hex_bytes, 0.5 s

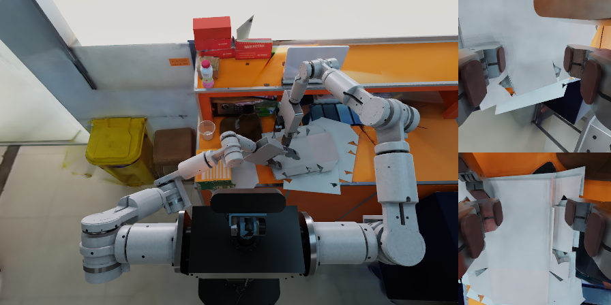R 237 1173 696, -7 99 -7, -13 6 99, 101. L 274 1219 591, 66 74 12, 73 -67 13, 100. Camera 1280, -2 88 47, 100 2 0

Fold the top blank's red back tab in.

6828137EF7A089E80601D800800800800800800000
